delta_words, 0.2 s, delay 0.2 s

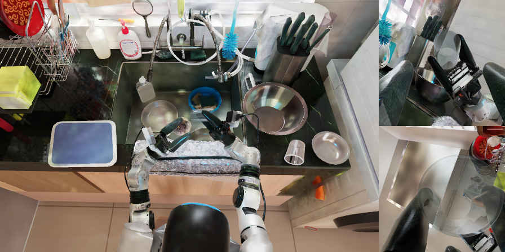R 29 664 404, -68 -53 51, -38 85 38, 43. L -38 685 368, 75 -43 51, 37 -36 -85, 69. Camera 862, -2 88 48, 100 3 0

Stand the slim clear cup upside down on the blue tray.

R left 4 up 3 near 2 tipaway 1 ccw 1 close 43 L right 1 up 1 near 1 tipaway 0 close 1
